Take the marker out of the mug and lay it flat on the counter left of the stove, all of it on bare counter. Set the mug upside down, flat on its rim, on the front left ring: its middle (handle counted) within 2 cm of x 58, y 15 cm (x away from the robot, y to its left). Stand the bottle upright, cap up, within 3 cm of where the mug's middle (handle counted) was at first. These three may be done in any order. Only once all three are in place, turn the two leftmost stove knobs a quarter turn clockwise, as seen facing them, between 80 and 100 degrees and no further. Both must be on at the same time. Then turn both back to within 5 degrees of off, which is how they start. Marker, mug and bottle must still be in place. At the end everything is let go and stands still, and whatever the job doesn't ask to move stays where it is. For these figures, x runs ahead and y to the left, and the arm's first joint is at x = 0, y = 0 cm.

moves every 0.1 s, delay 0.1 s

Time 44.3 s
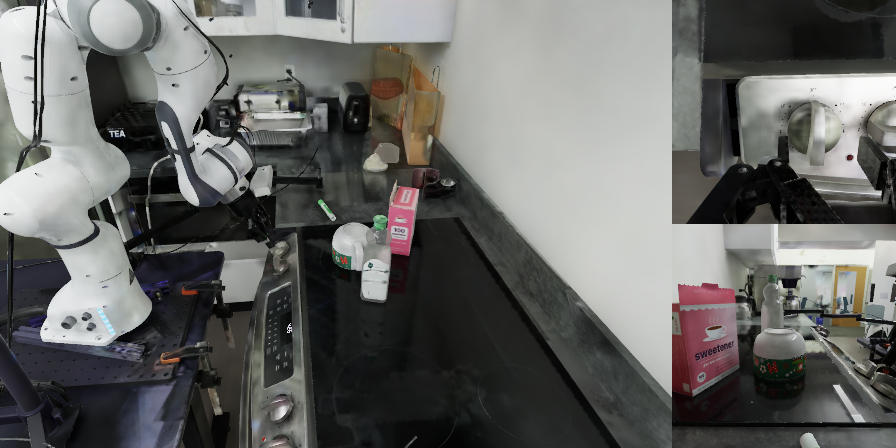C532 R457665485546589504507501400057e410511425

R505514501500498501485
R504511501500499500473
R506509502500499500482
R506507502500499499478
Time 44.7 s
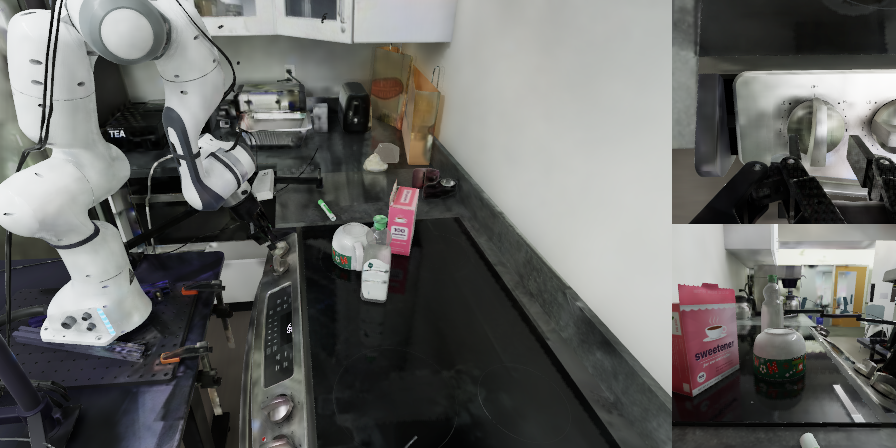C532 R457667485545589505508501400036e414513424

R506507502500499499484
R506507502500499500488
R506508502
R505507503500500500493
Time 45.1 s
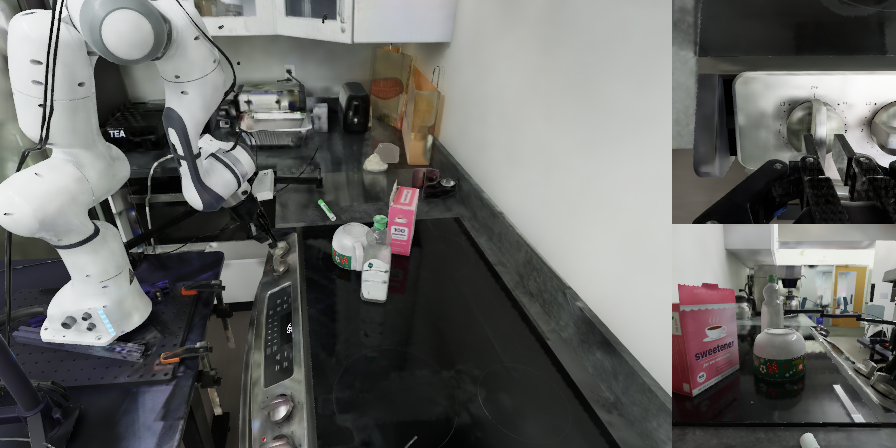C532 R457667485546589505509501400015e415513424

R504506501
R502504501503507501500
R501501499507513501500
R501501499515529502500
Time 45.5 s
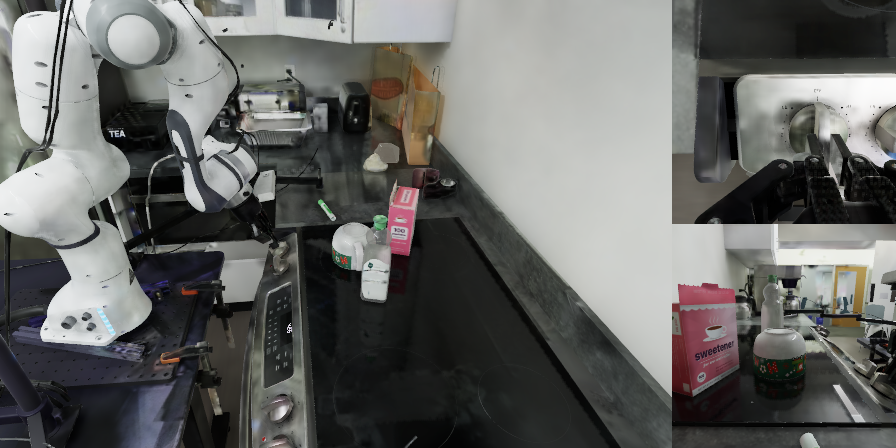C532 R458668485546589505505503400014e416514423

R501501499521541503500
R501501499527552504494
R501501499530558504494
R501501499532562505493e507504490
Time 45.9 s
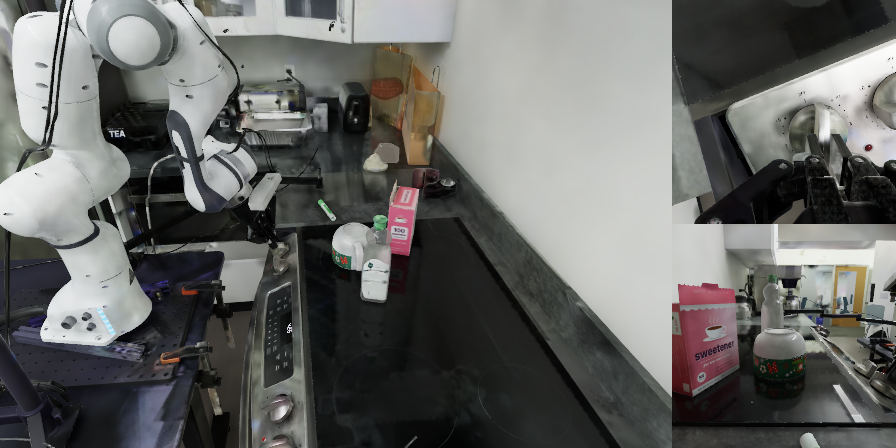C532 R458668485546589505461525411014e417514423

R501501499532563505490
R501501498532561505490
R500501498531559504490
R500501498525548504490
